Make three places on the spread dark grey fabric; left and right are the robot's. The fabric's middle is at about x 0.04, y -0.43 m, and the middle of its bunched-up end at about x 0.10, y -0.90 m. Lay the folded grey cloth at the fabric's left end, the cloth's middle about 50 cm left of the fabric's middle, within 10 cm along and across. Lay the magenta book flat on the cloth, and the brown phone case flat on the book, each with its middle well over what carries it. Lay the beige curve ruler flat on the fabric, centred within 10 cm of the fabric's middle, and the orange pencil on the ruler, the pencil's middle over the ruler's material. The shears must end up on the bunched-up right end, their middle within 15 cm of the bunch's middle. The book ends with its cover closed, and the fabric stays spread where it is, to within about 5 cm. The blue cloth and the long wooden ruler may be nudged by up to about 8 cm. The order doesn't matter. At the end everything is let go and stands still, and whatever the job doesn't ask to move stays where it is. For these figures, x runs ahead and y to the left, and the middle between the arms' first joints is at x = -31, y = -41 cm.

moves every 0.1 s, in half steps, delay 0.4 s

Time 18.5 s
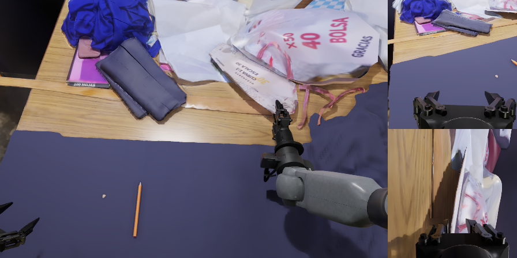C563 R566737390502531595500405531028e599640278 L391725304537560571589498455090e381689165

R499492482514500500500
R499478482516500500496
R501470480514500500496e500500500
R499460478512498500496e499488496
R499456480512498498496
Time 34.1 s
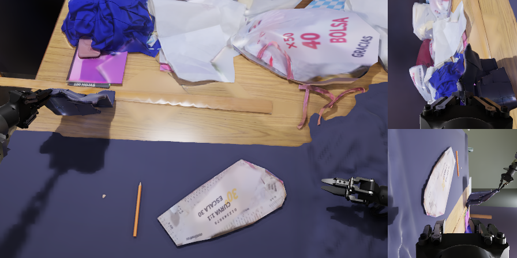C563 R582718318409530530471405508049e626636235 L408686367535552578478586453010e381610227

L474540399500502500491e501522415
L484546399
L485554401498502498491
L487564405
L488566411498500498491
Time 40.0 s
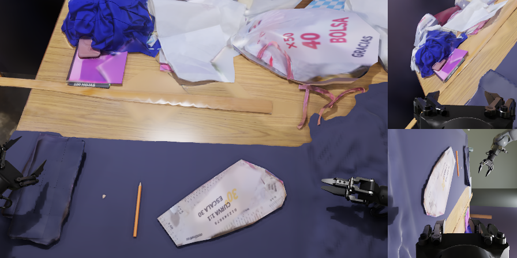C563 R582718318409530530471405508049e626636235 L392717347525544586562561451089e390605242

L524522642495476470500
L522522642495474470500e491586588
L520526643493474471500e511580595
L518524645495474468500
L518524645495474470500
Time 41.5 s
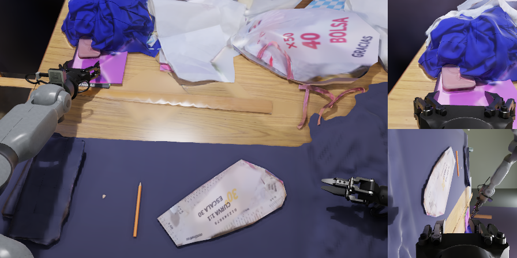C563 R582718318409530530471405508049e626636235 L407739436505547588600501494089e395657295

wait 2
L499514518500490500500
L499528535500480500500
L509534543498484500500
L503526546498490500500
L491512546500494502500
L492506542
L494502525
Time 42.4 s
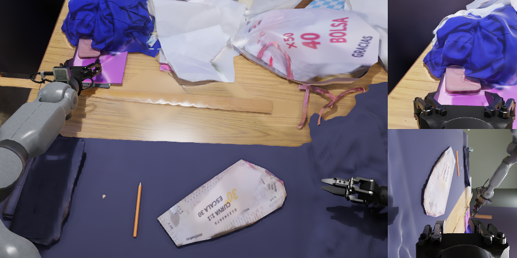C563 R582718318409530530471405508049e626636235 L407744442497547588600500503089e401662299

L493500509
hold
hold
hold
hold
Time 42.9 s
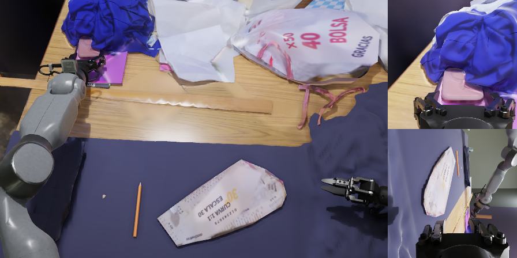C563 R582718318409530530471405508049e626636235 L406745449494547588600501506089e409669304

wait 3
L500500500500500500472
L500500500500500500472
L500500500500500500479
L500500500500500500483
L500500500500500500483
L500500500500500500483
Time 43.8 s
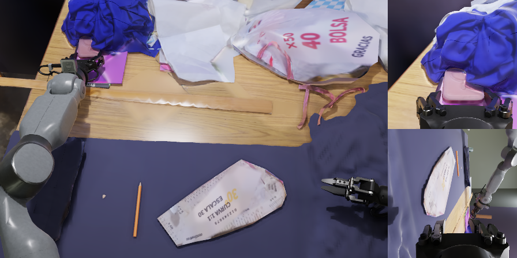C563 R582718318409530530471405508049e626636235 L406745449494547588600501506080e409669304

L501496478
L502494457
L511494440
L522496436500504498490
L537496438500510498490
L542496443500514500490
L541500453502514500490
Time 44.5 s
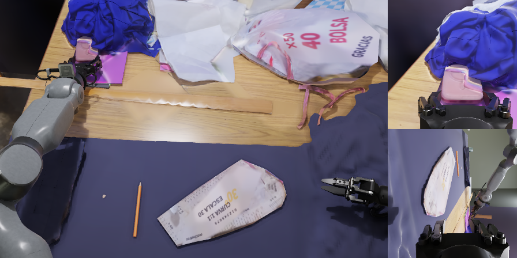C563 R582718318409530530471405508049e626636235 L404745444493547588600502507078e404665301

L537502462502512498490e472490478
L521502479500508500490
L513500492
L510500497
L508500497
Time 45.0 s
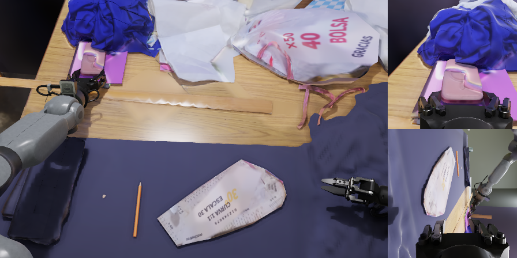C563 R582718318409530530471405508049e626636235 L412745429501546589600501498078e394657294

L508500499
L504500499
L504500499
hold
hold
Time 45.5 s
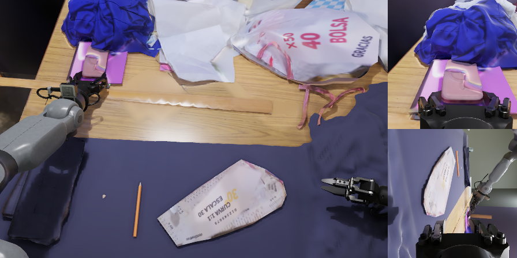C563 R582718318409530530471405508049e626636235 L413745428502547588600501497078e392656293

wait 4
L500500500500500500514
L500500500500500500513
L500500500500500500511
L494498501
L494498501
L496498501
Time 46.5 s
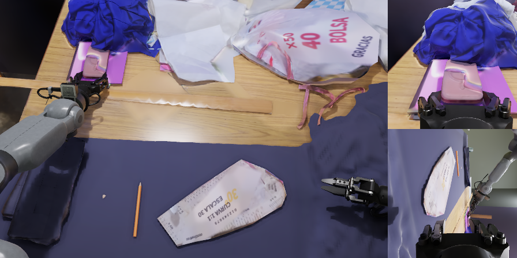C563 R582718318409530530471405508049e626636235 L414746428503547588600501496086e392656293

L496498501
L497476492
L500452484
L546452507503490491500
L590468531504480485500
L626488545503480483500
L621496548504478485500
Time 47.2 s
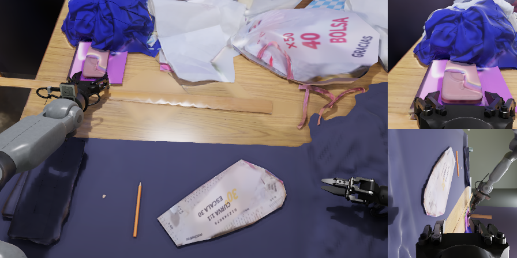C563 R582718318409530530471405508049e626636235 L413743427503547588600501496089e393655293

L604506545504478487500
L597510540504480487500e575550543
L578516533502482488500e566550532
L569516528502484488500
L537508517501492494500
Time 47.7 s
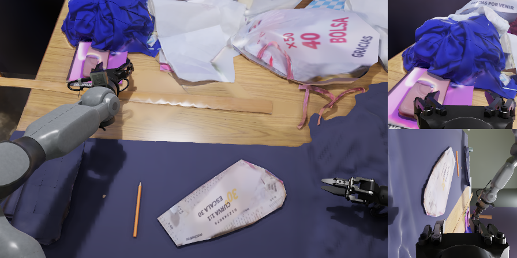C563 R582718318409530530471405508049e626636235 L435737435492545589598490514089e405656300

L511504506
L492502501
hold
L502504498
hold
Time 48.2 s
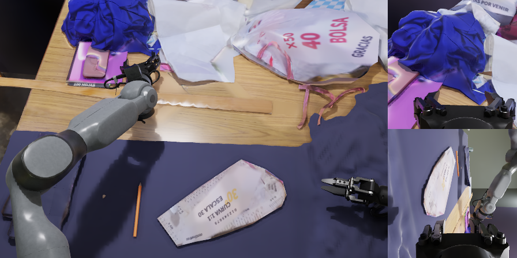C563 R582718318409530530471405508049e626636235 L451739441485544588595482525089e420664307

hold
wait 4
L492518499500500500460
L484536498500500500460
L476542500500498500466
L472532502500498502485
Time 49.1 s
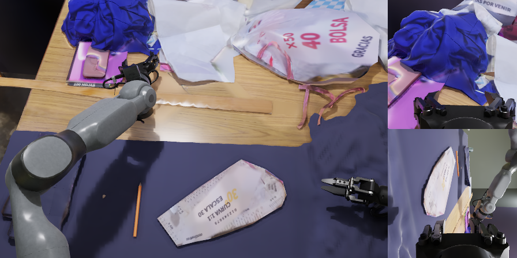C563 R582718318409530530471405508049e626636235 L451740441485544588595482525089e419665307

L467516507500500502495
L459504508
L449498512
L445498512
L431498515
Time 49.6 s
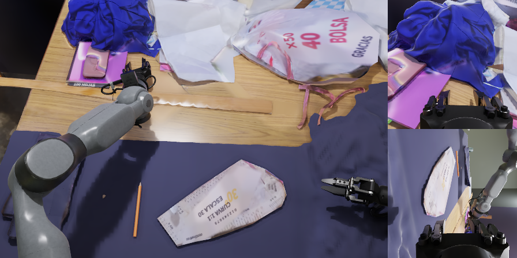C563 R582718318409530530471405508049e626636235 L447747441485545588595482525047e418668307

L425502516
L424504516
L424504516
L421502514
L421500514
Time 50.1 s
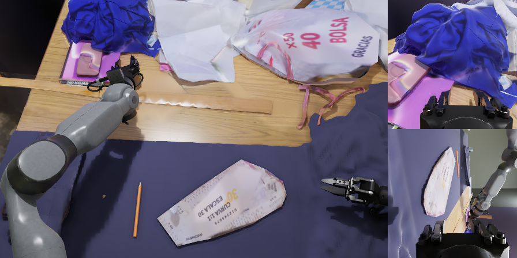C563 R582718318409530530471405508049e626636235 L437747444486544589595481524046e415669306

L422500516
L422502516e487524494
L424502516
L427502513
L433498512
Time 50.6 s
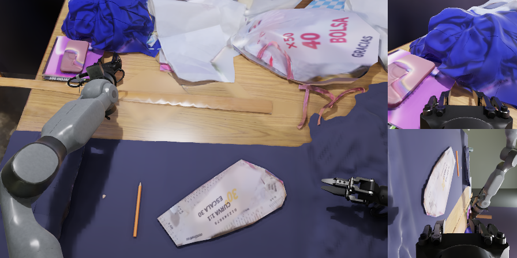C563 R582718318409530530471405508049e626636235 L422747448486544589595481524045e411672305

L439498511
L447500510
L457500509
L472500504
L484500500
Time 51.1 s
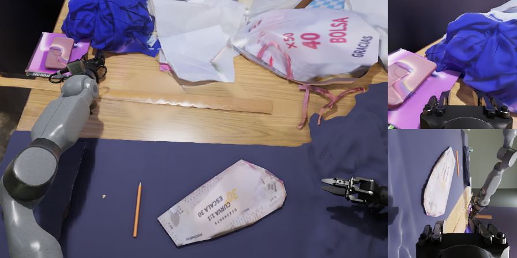C563 R582718318409530530471405508049e626636235 L406747452486544588595482525045e410677304

L503492481499502506500
L514484461498506512500
L512478433495518531500
L509478414489530548500
L497480401486536557500
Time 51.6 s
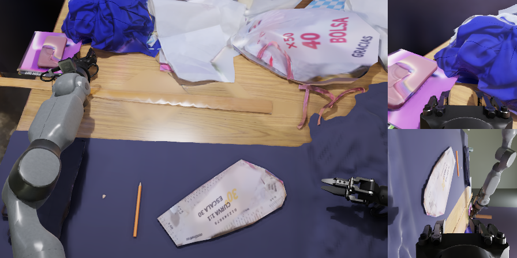C563 R582718318409530530471405508049e626636235 L401747452485544588595483525045e410677303

L493476400485540561500
L469480420485540563500
L448480439486538565500
L416484466486536565500
L399484485488536565500e494474485
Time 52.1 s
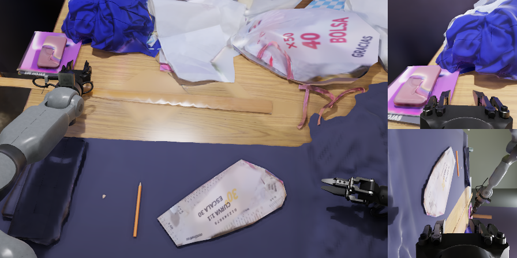C563 R582718318409530530471405508049e626636235 L400740432487545589596527500045e395658294

L379480500490534566500e497488492
L375478505490534566500
L380488510490534564500
L389498513490534564500
L413518511492526552500
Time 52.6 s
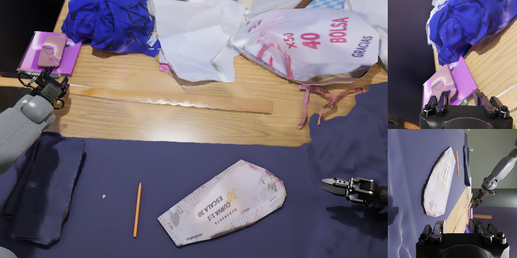C563 R582718318409530530471405508049e626636235 L381738424491549587560572465045e391647289

L435526512494518539500
L467516509497510521500
L484500504499502506500e496512501
L496492503
L498494502
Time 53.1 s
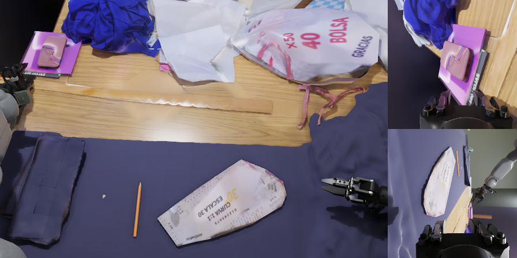C563 R582718318409530530471405508049e626636235 L360739426490552585513585450045e394649292

L499494504
L498494502
L498496502
hold
hold
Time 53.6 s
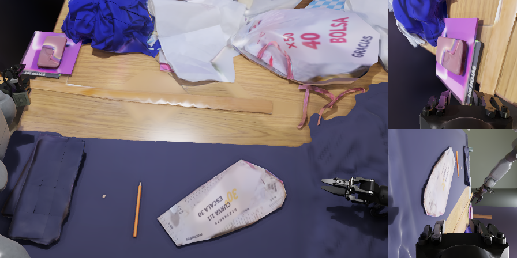C563 R582718318409530530471405508049e626636235 L358741426490552585507585448045e394653294

L499514506513482504500
L498528512523464507500
L515550518512478500500
L506540527
L486512528
L489514518
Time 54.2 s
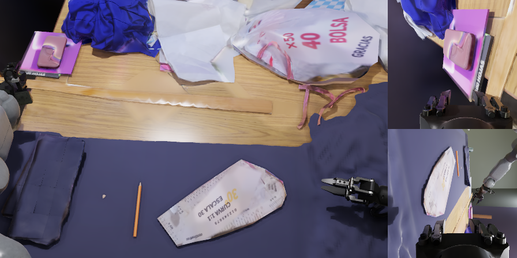C563 R582718318409530530471405508049e626636235 L355741428476543587510590458045e396655295

L493514517
L493514521
L492514528
L493512533
L495512519
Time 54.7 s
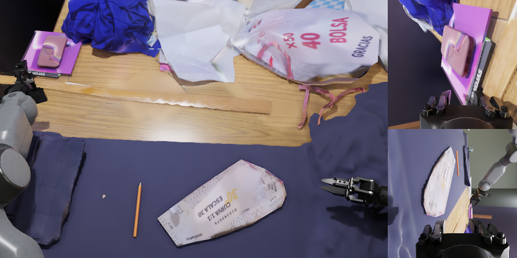C563 R582718318409530530471405508049e626636235 L355745434474541587512591460045e400664299

L501512504
L501512496
L501514496
L501514496
L501514496
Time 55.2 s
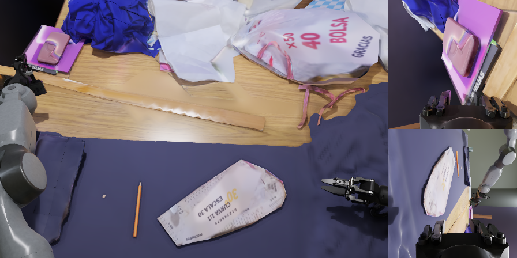C563 R582718318409530530471405508049e626636235 L353745441474541587512591460045e404674301

L501514496
L503514495
L503514493
L503514493
L503514495
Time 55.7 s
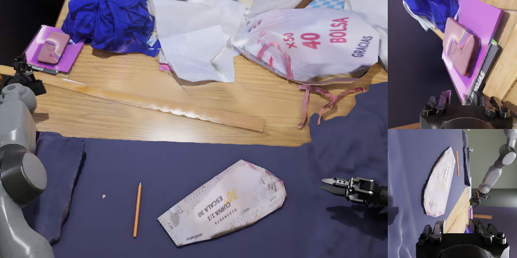C563 R582718318409530530471405508049e626636235 L353745441474541587512591460045e404675301

L501512496
L501512496
L505514481
L507512469
L508514460
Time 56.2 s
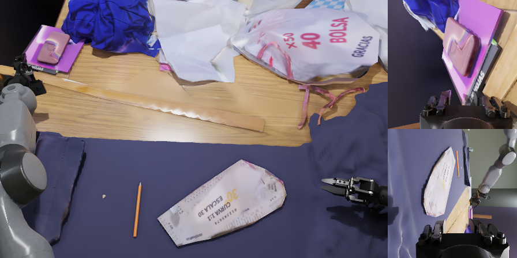C563 R582718318409530530471405508049e626636235 L353745441474541587512591461045e403673301

L508514458
L508512458
L505514457
L506514459
L505514457
L504512471
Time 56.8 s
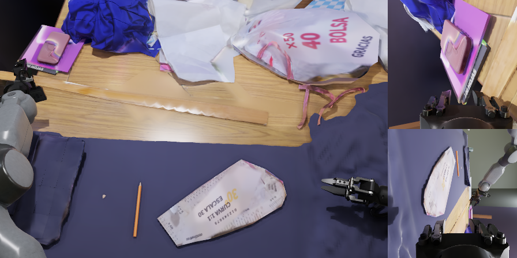C563 R582718318409530530471405508049e626636235 L355744434475541588512591461044e400665299

L502514484
L499512492
L499512492
L499512492
L499512492
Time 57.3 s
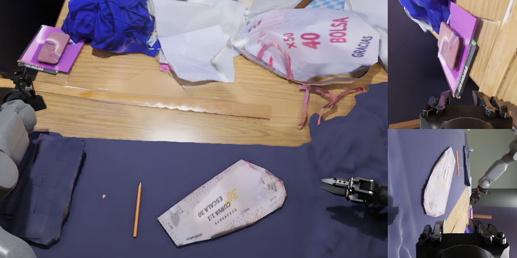C563 R582718318409530530471405508049e626636235 L356744428475541588512591461044e396657296

L499512492
L499512492
L498510476496500501478
L500508462496500501478
L501478467498500498485
L506442487499498496500
L520432509505488477500
L535446517506480459500
L546464523506474446500
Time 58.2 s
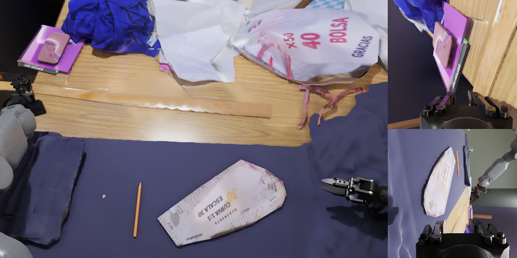C563 R582718318409530530471405508049e626636235 L357746422475544586512590458024e395653294

L549470529507470442500
L550476533507468440500
L547484531507468440500e488528500
L545490531507468442500e490536503
L543494532507468440500
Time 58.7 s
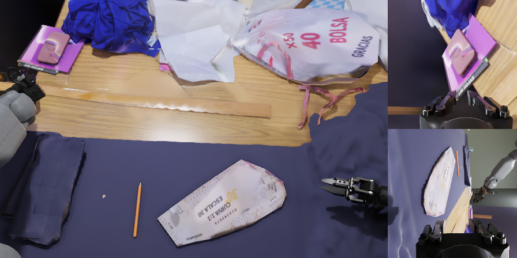C563 R582718318409530530471405508049e626636235 L364736424476550583545582464024e392647290

L545500531507468440500
L541502532507468440500
L539506530506470444500
L535504529504470449500
L522514525502478463500
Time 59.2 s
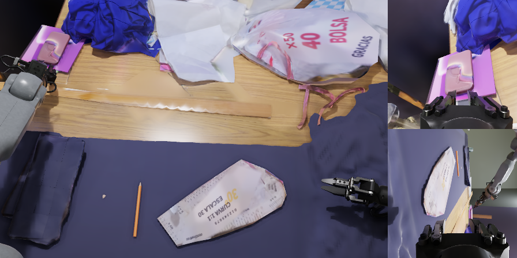C563 R582718318409530530471405508049e626636235 L377736431482558579588545487024e391654291

L512522523503486477500
L498516512503492491500
L495502505
L492492503
L494492503
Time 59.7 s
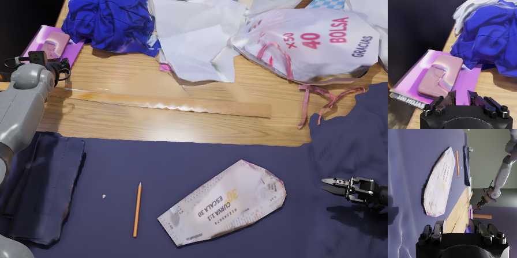C563 R582718318409530530471405508049e626636235 L387740437491562578600503509024e394662295

L494492503
L494492503
L494494503
L496494501
hold
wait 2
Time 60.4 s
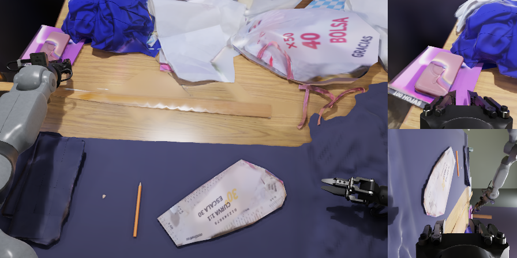C563 R582718318409530530471405508049e626636235 L387742438490562578599501511024e395665296

hold
L500504500
L498508500
L496510501
L496512501
L496510503
L498510500
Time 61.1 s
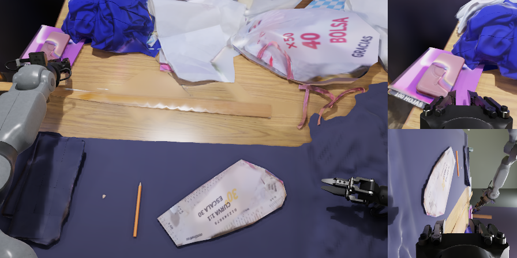C563 R582718318409530530471405508049e626636235 L387741438490561578599501512024e395664296

L498512500
L498512500
L498512500
L498510500
L500510500
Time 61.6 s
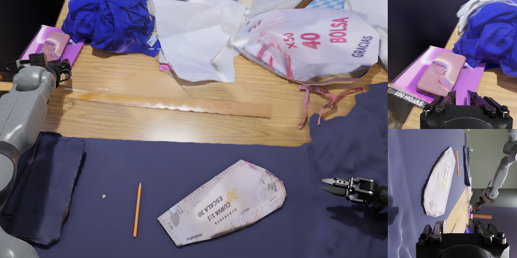C563 R582718318409530530471405508049e626636235 L386743438490561578599501512024e396666296

L500512500
L500512500
L500512500
L500510500
L500512498
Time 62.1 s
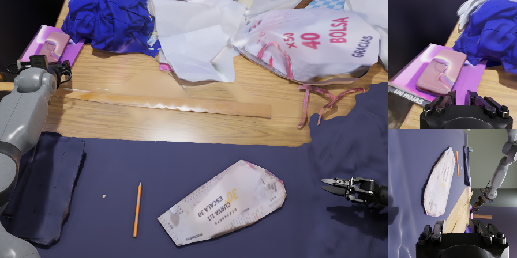C563 R582718318409530530471405508049e626636235 L386745438490561578599501512024e396667297

L500514498
L499518496
L500500500500500500500
L500500500
hold
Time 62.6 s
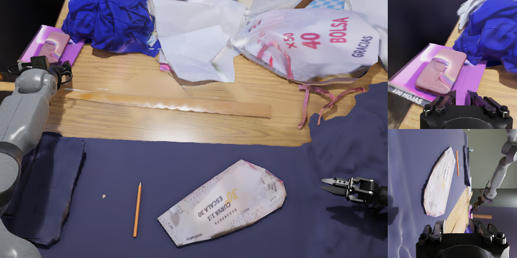C563 R582718318409530530471405508049e626636235 L386746439490561579599501512024e397668297

hold
L501510496
L501516494496500499500
L503516483496498499500
L504514473498496500500
L509514464498496500500
L513514464496496499500
L515514463496496499500
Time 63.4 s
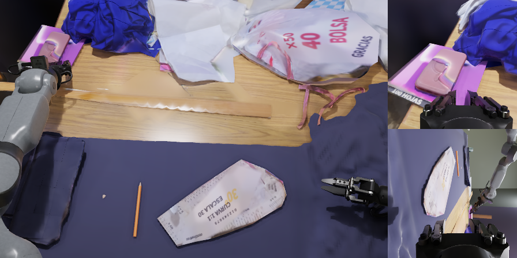C563 R582718318409530530471405508049e626636235 L385746439489561579599501513024e396668296

L515514465496496501500
L515514465498496500500
L515514465498496498500
L510514476
L505502493
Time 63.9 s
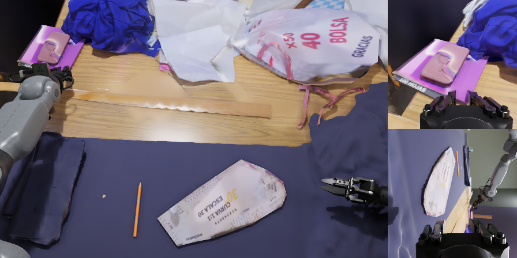C563 R582718318409530530471405508049e626636235 L386746432485560578598501518024e390665293

hold
hold
hold
hold
hold
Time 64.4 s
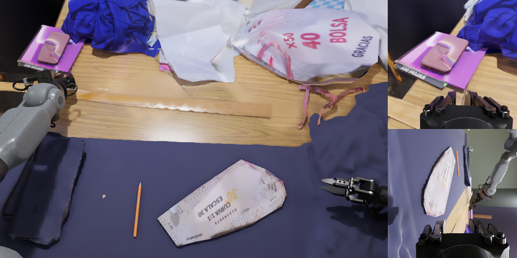C563 R582718318409530530471405508049e626636235 L388748427484562577598500520024e387663290

hold
L498486498498508512522
L495472497496516525522
L486458498494528539516
L475456498491536550505
L451464499490538556500
L440476503491540560500
L426484503489538560500
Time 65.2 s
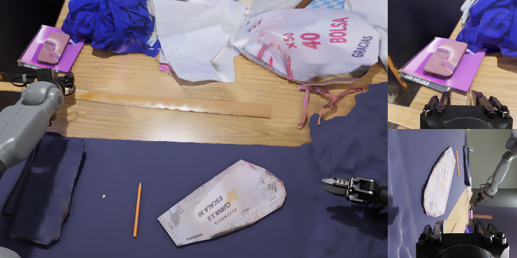C563 R582718318409530530471405508049e626636235 L386744427482561577598514512043e387660289

L422484506489538560500
L421486510491538560500
L423492510491538560500e509506509
L429510511491538560500e512522514
L437528512490536556500
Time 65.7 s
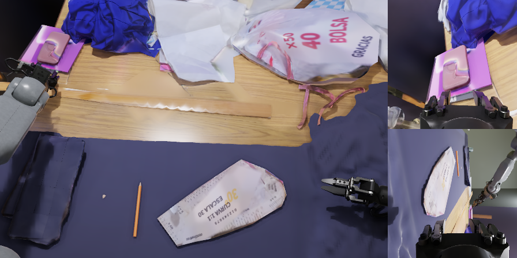C563 R582718318409530530471405508049e626636235 L374737427480558579576560475045e390653290

L453544511493528546500
L465544511495520533500
L483546509497510517500
L491542507499502506500
L499524506
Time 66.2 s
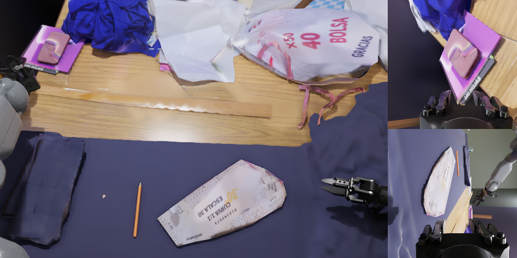C563 R582718318409530530471405508049e626636235 L358740431480552583521585452045e394656294

L503510504
L502506500
L502506500
L502506500
L502504500
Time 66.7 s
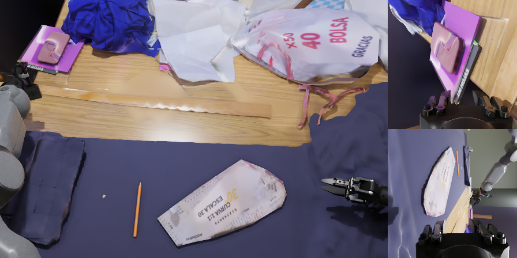C563 R582718318409530530471405508049e626636235 L356747433479552583512586450045e397664297

L502504498
L502504498
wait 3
L500498502
L501494506
L500494516
L502494526
L499492531504498501500
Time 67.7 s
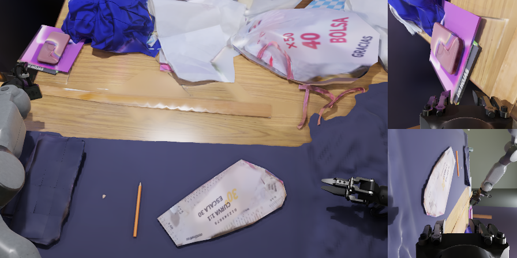C563 R582718318409530530471405508049e626636235 L356747433479552583512586450045e398665298

L499490531506496501500
L498492527509496503500
L500494524509496503500
L499496520506496501500
L501494520
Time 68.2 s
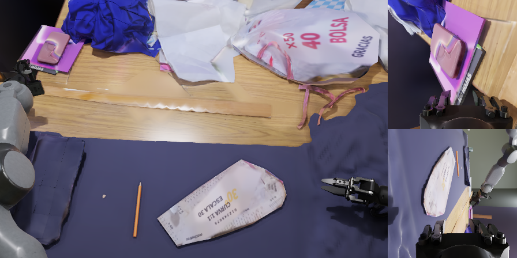C563 R582718318409530530471405508049e626636235 L356748437479552583513585449045e401670300

L503492518504500501500
L502492516
L502492510
L503492506
L503494504
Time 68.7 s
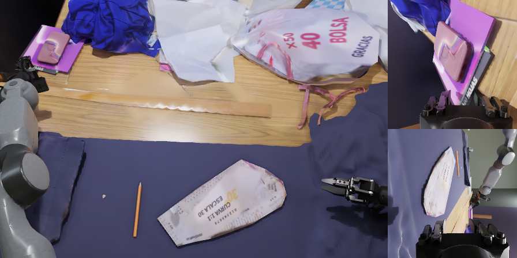C563 R582718318409530530471405508049e626636235 L356748441476549584513587453045e405677301

L503494504
L503494504
L503494504
L503494504
L501496504
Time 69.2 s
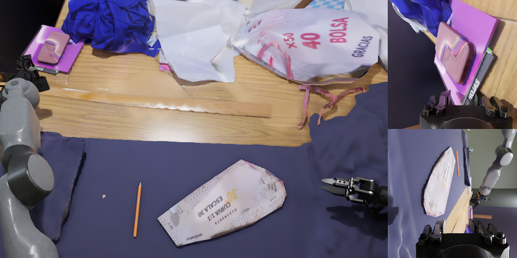C563 R582718318409530530471405508049e626636235 L356748442476548584513588454045e406680302

hold
hold
L498502498
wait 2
L499502496502500502460
L501504492504500501460
